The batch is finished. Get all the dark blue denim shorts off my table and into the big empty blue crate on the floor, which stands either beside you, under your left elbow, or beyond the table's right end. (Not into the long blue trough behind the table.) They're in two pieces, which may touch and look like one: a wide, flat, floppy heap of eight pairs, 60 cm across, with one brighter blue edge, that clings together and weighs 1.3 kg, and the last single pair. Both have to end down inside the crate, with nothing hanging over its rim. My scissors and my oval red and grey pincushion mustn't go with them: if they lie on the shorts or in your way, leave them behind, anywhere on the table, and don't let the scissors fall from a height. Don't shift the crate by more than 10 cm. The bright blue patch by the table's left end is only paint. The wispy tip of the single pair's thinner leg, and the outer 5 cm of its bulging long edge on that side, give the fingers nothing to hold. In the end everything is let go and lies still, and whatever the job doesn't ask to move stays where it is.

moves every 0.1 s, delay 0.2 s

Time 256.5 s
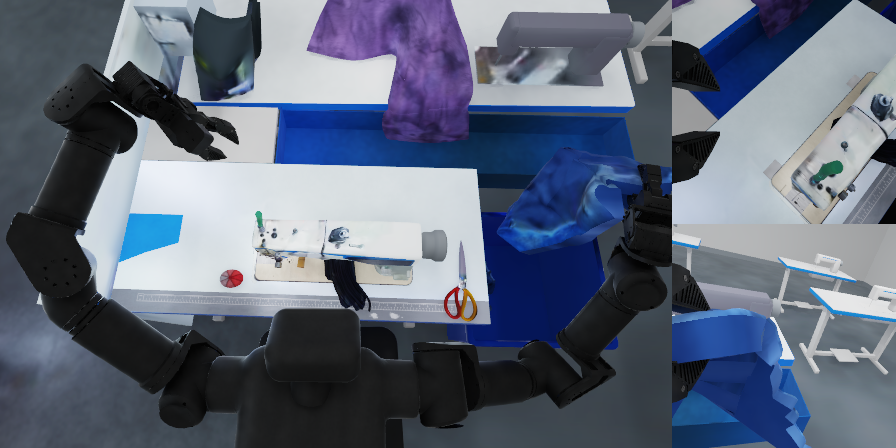C571 R675696351542548577503584446038e614719246 L436692368533593517430536439039e387650287

R505510492498502498490
R504510493499502498490
R503510493499502498490
R503509493e499503489
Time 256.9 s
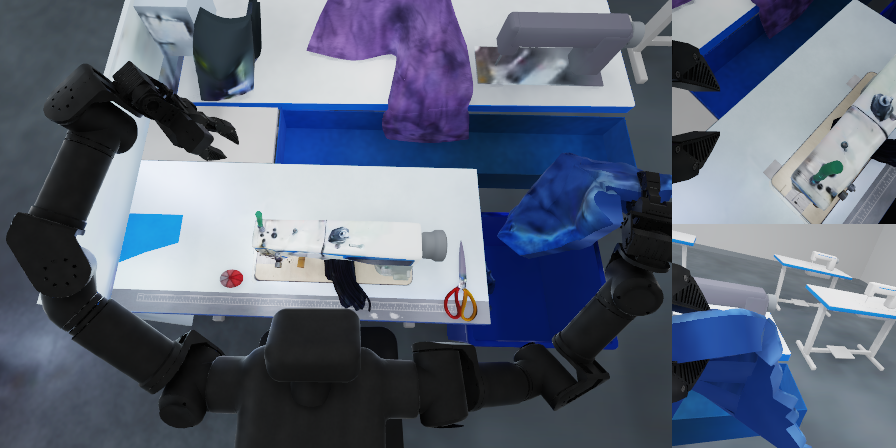C571 R678701348544548576502584446038e613722244 L436692368533593517430536439039e387650287

R504508493499501498490e500502489
R503506495499501498490
R502507496498501498490
R502507495499501497490
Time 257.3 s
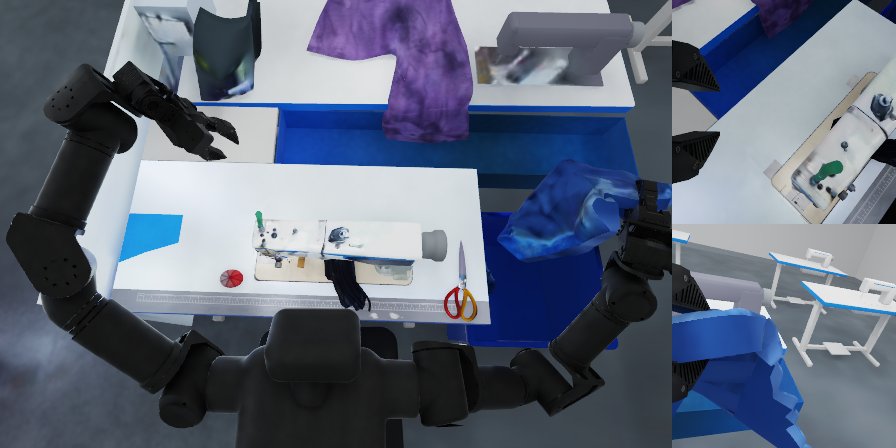C571 R679705346545548575501584446038e611724241 L436692368533593517430536439039e387650287

R503508493499501497490
R503510493
R503510494498501498490
R504509494
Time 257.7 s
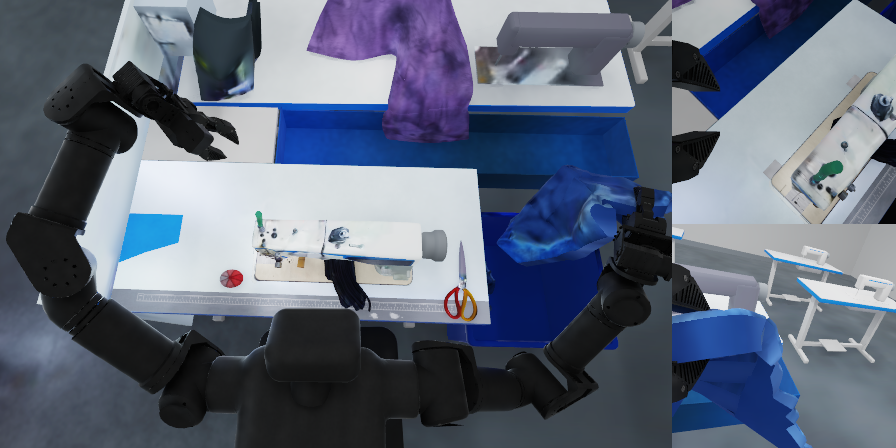C571 R681710343547548574500584445038e610728239 L436692368533593517430536439039e387650287

R503509494499502498490
R502506495
R502506496
R502506495
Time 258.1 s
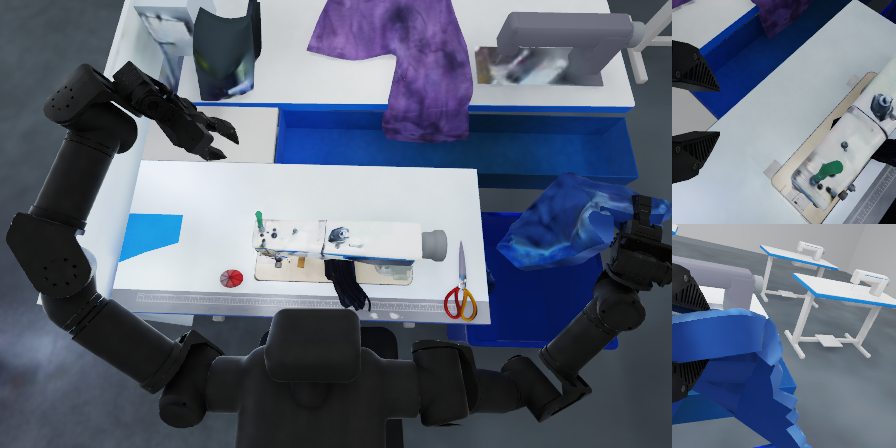C571 R682715340549548573499584445038e608730237 L436692368533593517430536439039e387650287

R503509494499501498490
R504511493498502498490
R503509494
R503508494499501498490
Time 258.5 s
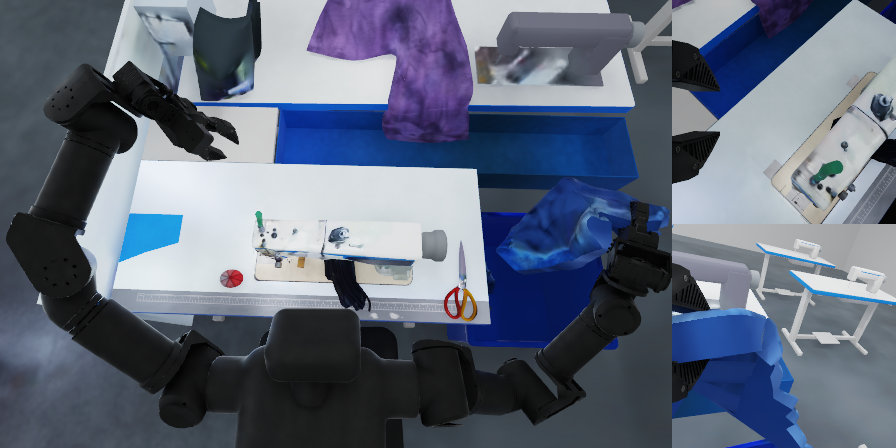C571 R684720337550549572498583445038e606733235 L436692368533593517430536439039e387650287

R503508494
R501506496
R502506496498501498490
R503507495
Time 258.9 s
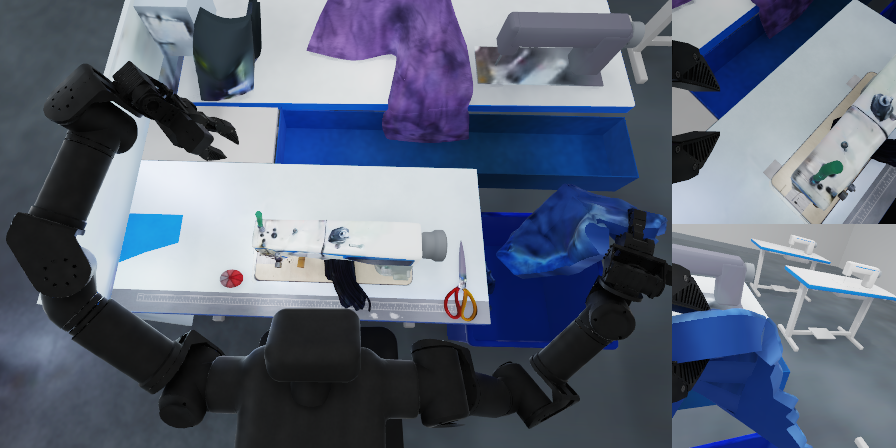C571 R685724334551549571497583445038e604735233 L436692368533593517430536439039e387650287

R503509494
R502509495499501498490
R504510494
R503510494
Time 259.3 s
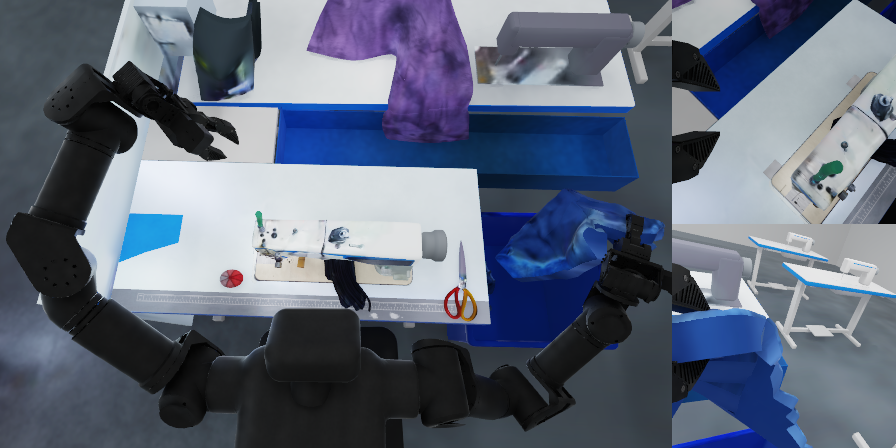C571 R687729331553549570496583445038e602736231 L436692368533593517430536439039e387650287

R502509494498500498490
R503507495
R502508496498501499490
R502508496
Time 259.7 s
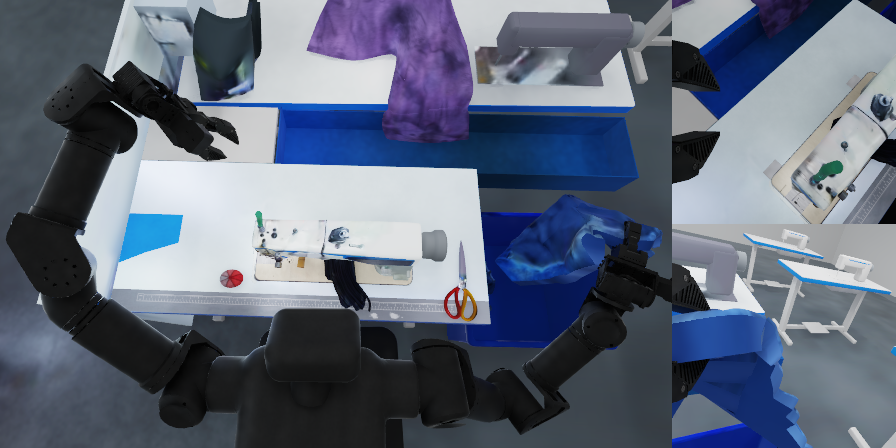C571 R688733329554549569495583444038e600738230 L436692368533593517430536439039e387650287

R503511494499501498490
R503512494
R503511494498501499490
R503510495
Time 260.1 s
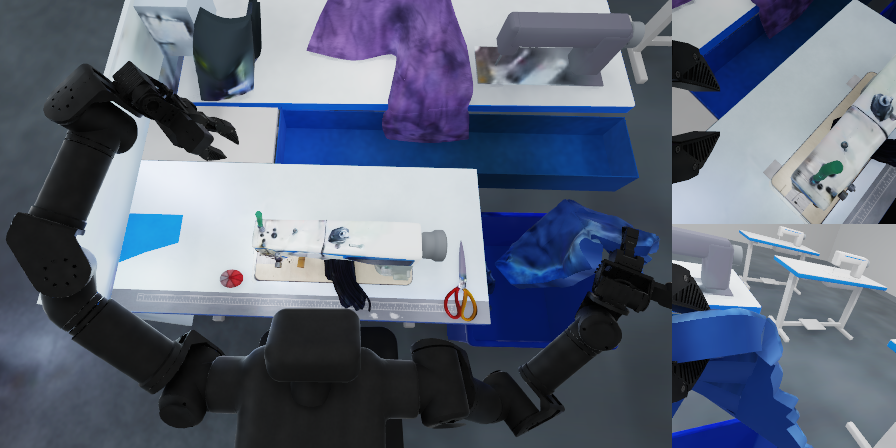C571 R689737327555549568494583445038e598740228 L436692368533593517430536439039e387650287

R503510494498501499490
R502508496
R502508496
R502509497499500498490
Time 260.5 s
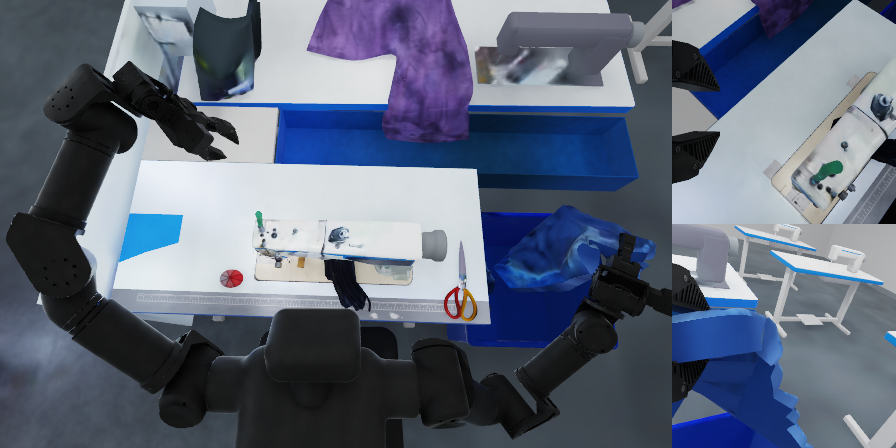C571 R690742324556550566492583444038e597741227 L436692368533593517430536439039e387650287

R502512495
R501513495498501499490
R501512496
R501512497498501498490
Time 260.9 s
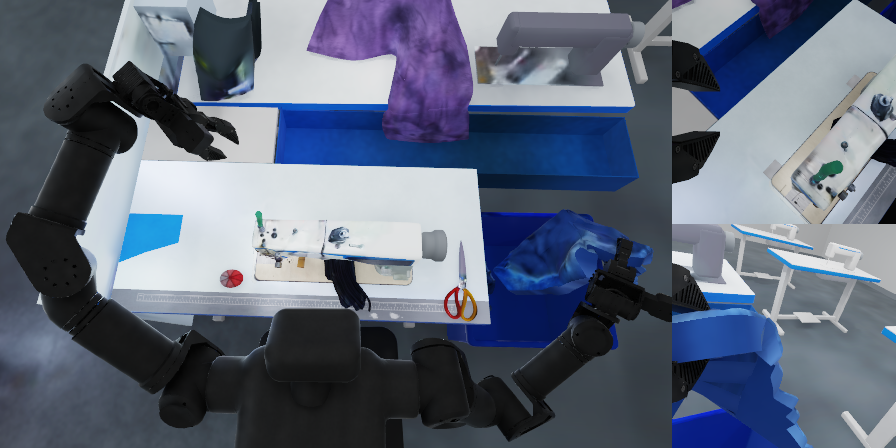C571 R691747322557550566492583444038e595742225 L436692368533593517430536439039e387650287

R500512497
R499510498
R499509499
R499511499498500499490
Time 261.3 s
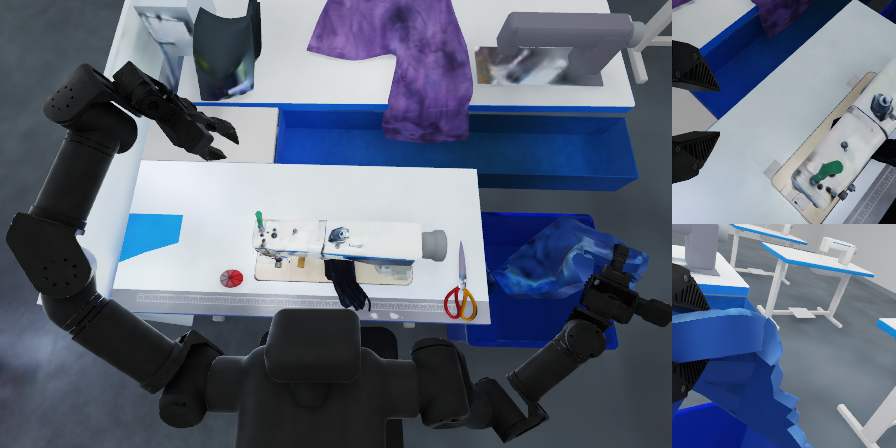C571 R692752319559550564491582444038e593744224 L436692368533593517430536439039e387650287

R499514497
R499514498
R499512498
R499513498498500499490
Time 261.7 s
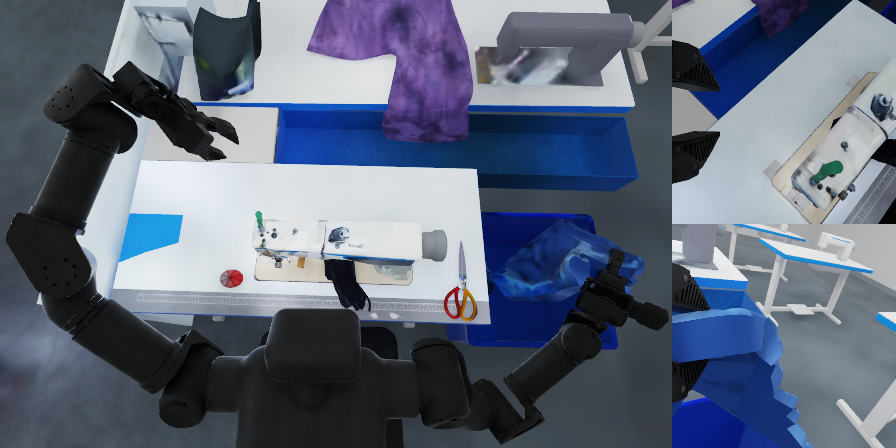C571 R692757317559550563490582444038e591745223 L436692368533593517430536439039e387650287

R499514497
R499510499
R499508500
R498510500
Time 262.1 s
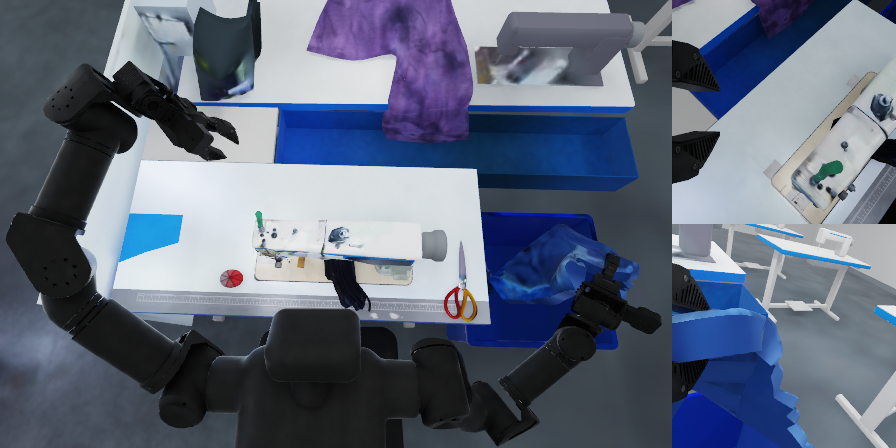C571 R692763315560551562488582444038e589746222 L436692368533593517430536439039e387650287

R498514499498500499490
R497515498
R498514499
R498512500
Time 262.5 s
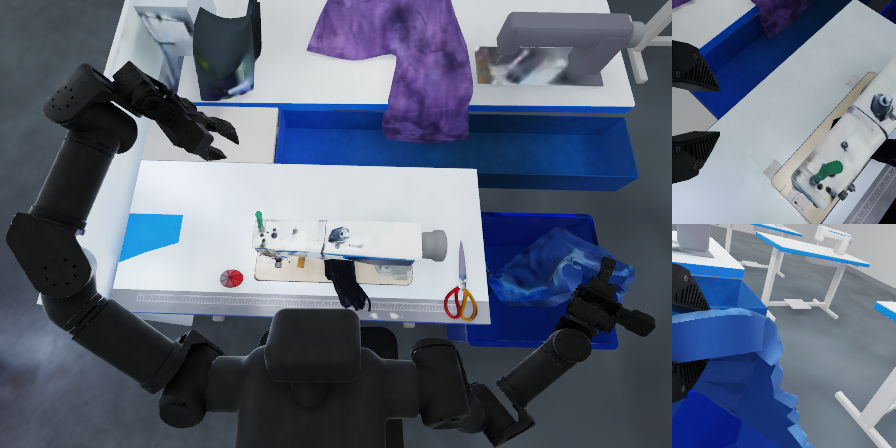C571 R692768314560551561488582444038e587747221 L436692368533593517430536439039e387650287

R498513499498500499490
R498510499
R498510500
R498509501
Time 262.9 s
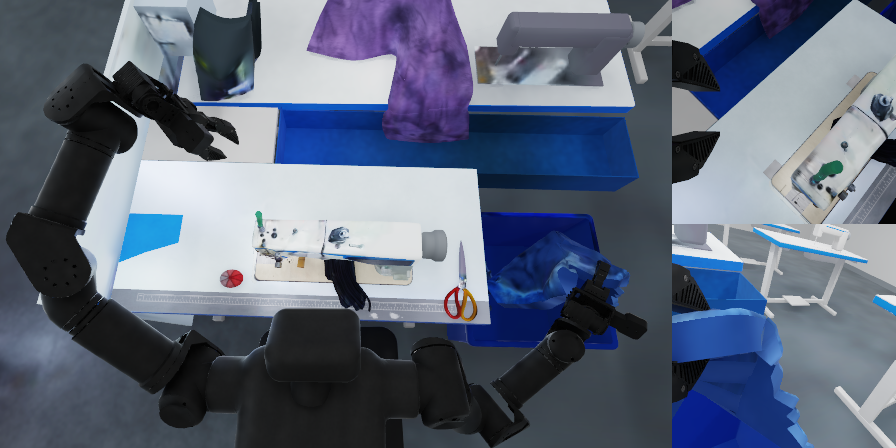C571 R692773312561551560487582444038e585748221 L436692368533593517430536439039e387650287

R498512500
R498515499497500500490
R498514499
R497513500
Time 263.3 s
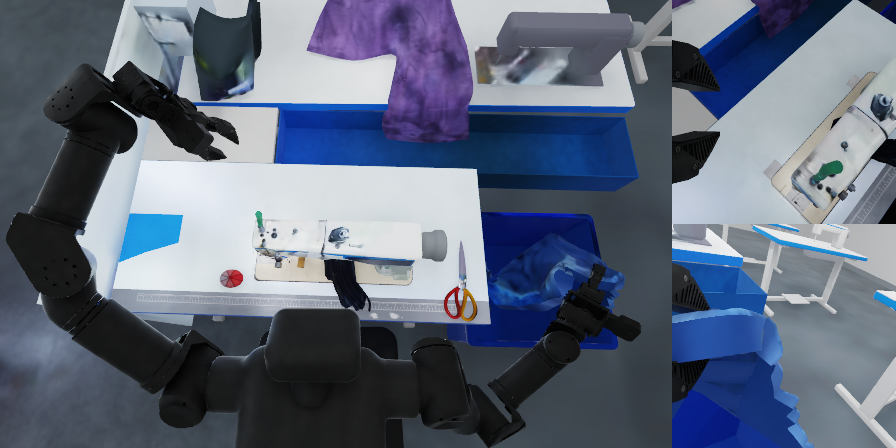C571 R692778311561551560487582444038e584749220 L436692368533593517430536439039e387650287

R497512500
R498509500
R499510499
R499511500498500499490
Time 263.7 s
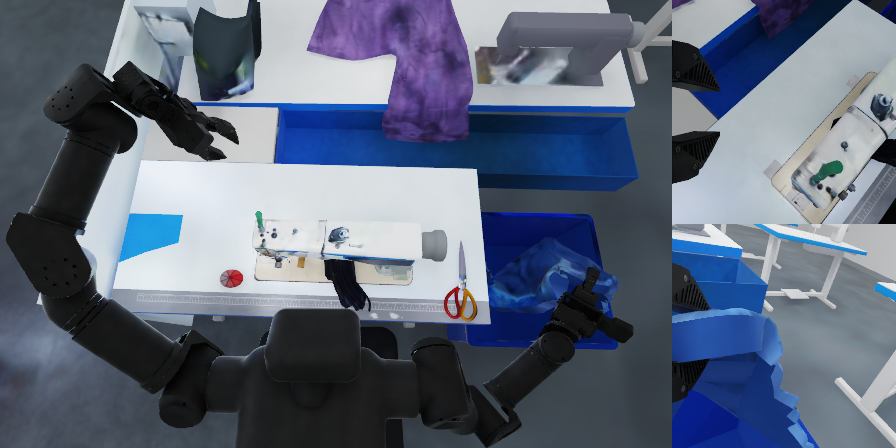C571 R691784310561552560486581444038e583749220 L436692368533593517430536439039e387650287

R498513499
R497513500
R497512501
R498512500
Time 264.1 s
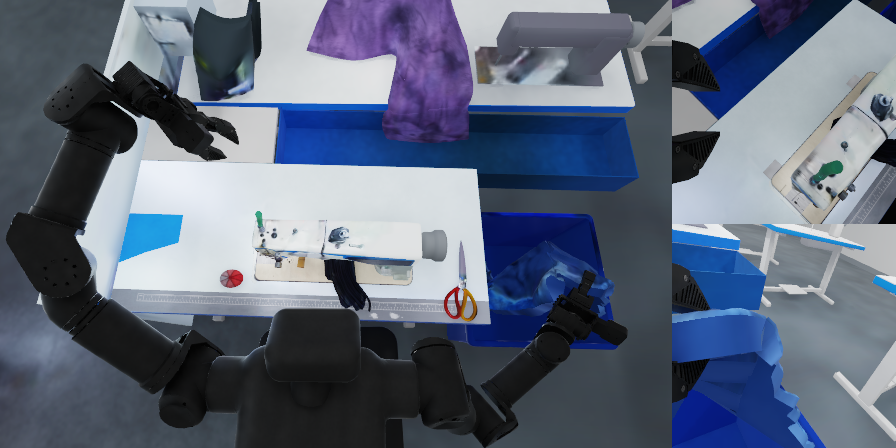C571 R691789308562553558485581443038e581750220 L436692368533593517430536439039e387650287

R498513499498500499490
R498509500
R498509501
R498509502
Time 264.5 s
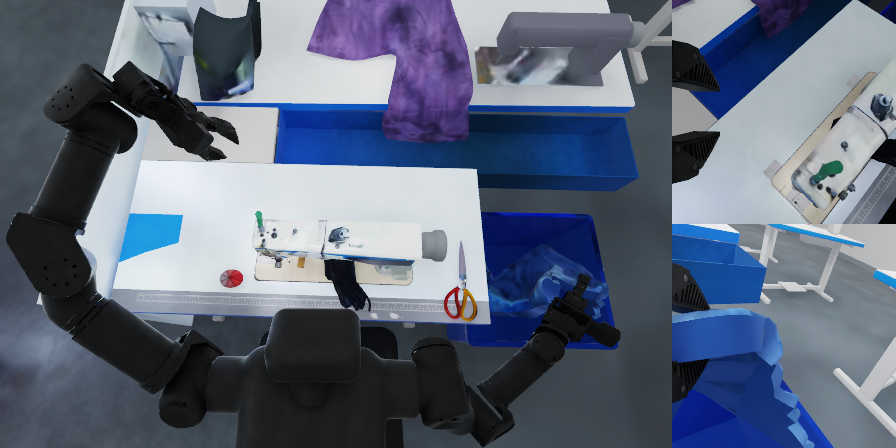C571 R690796306562553557483580443038e580751220 L436692368533593517430536439039e387650287

R498512500
R497513499
R497513500498499500490
R498512500
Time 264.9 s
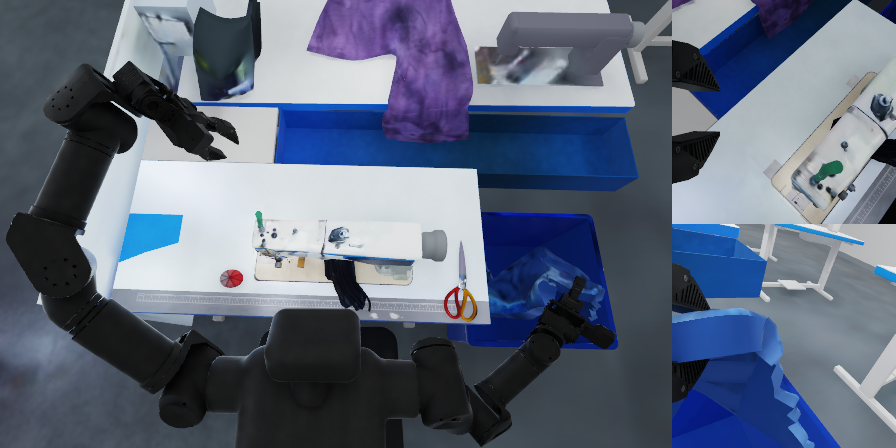C571 R690801305563553557484581443038e579751220 L436692368533593517430536439039e387650287

R498512500e504497496
R498508501e505496495
R497509500
R498510500498499499490
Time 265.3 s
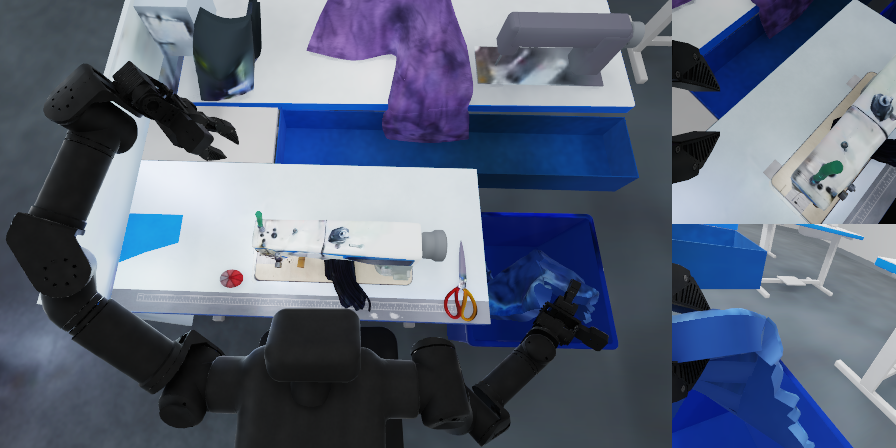C571 R689806304562554557482580443038e579751220 L436692368533593517430536439039e387650287

R498511499
R496512499
R496512500
R497513500
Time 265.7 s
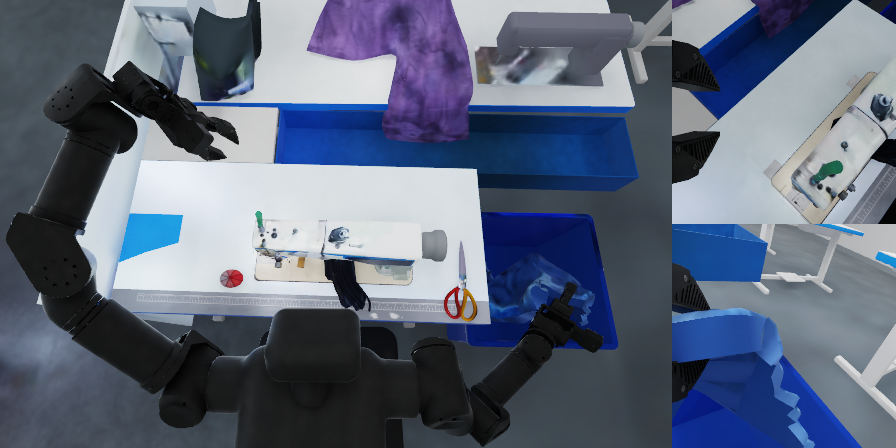C571 R689810303563554556482580443038e579751220 L436692368533593517430536439039e387650287

R497513499499499500490
R497509500
R497508500
R496509501e505497496
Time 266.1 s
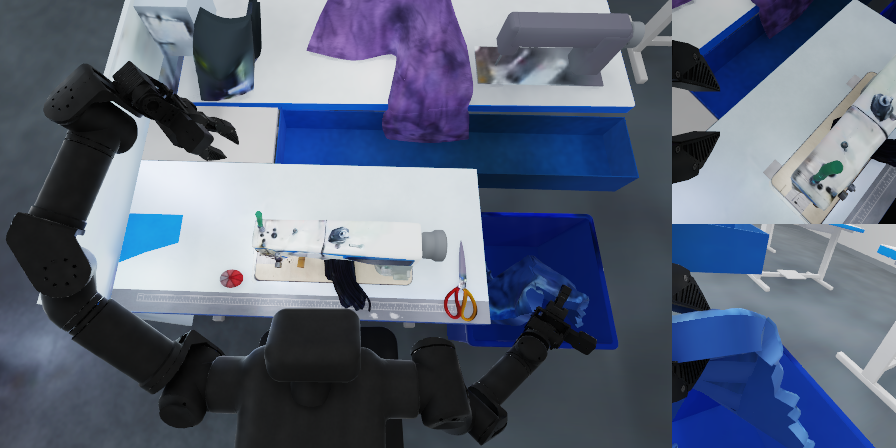C571 R687816301563554556481580443038e578752220 L436692368533593517430536439039e387650287

R495512500e505497496
R495513499497498499490
R496513497497498500490
R496512498
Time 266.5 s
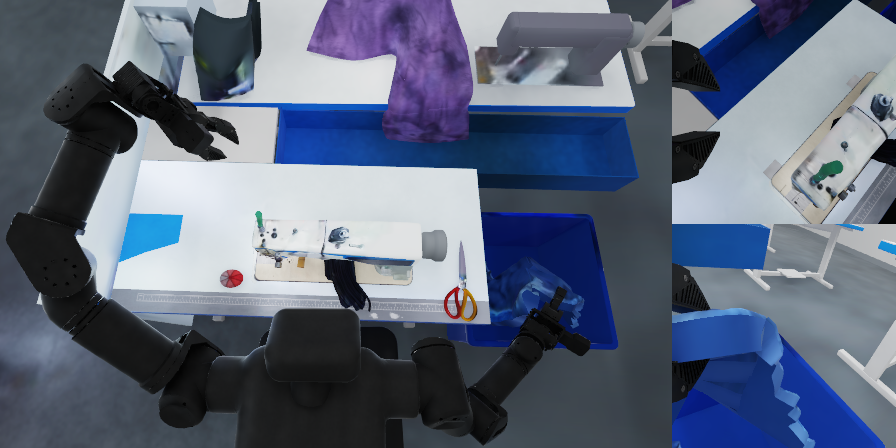C571 R686821300563555556480580443038e578752220 L436692368533593517430536439039e387650287

R496512499
R497508501
R496509501
R495511500
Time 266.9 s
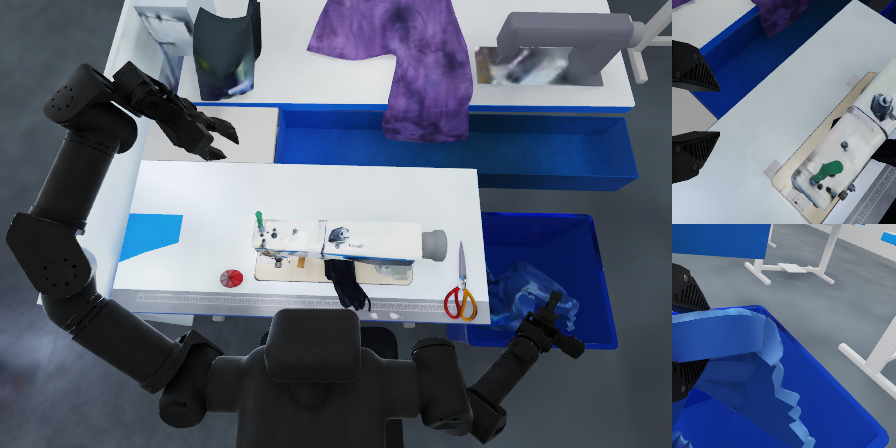C571 R684826298562555555480580443038e578752221 L436692368533593517430536439039e387650287

R494513499
R494513498
R494513498
R494513498498498500490e505497499
